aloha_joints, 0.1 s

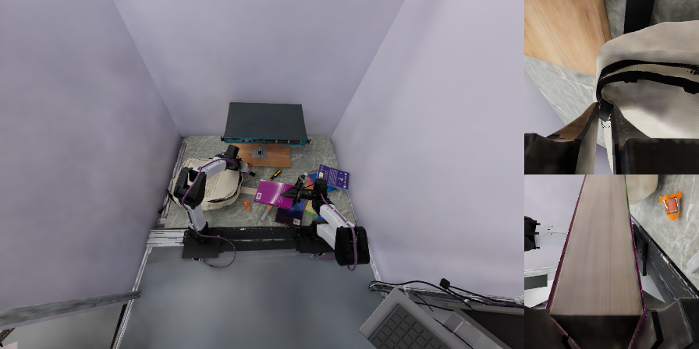R joints 2 56 13 17 -67 67, 175 -129 164, 30 94 -17, -6 -15 -99, 28. L joints -23 106 72 -26 -6 82, 433 179 83, 50 -11 -86, -84 19 -51, 11. Camera -180 12 975, 51 -3 -86, -2 -100 3
[-0.398, 1.856, 1.259, -0.447, -0.100, 1.423, 0.12, 0.042, 0.972, 0.222, 0.292, -1.174, 1.161, 0.32]

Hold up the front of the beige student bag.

[-0.410, 1.809, 1.232, -0.457, -0.090, 1.430, 0.00, 0.042, 0.972, 0.222, 0.292, -1.174, 1.161, 0.00]
